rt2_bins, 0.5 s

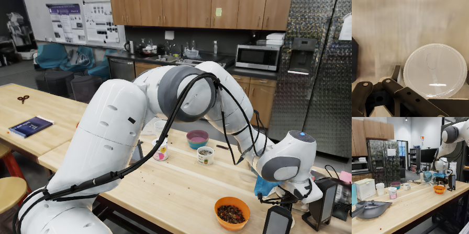R 505 -369 1, 0 0 -100, 100 0 0, 88. Camera -152 -312 679, 80 42 -43, 45 -89 -3

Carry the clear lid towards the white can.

0 128 128 128 127 129 128 146
